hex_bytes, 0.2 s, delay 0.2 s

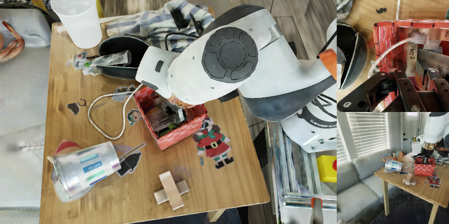R -17 574 323, -27 91 32, 39 41 -82, 25. Camera 625, 0 89 45, 100 0 0

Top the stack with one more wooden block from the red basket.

7FD7FB7FE800800800BA0
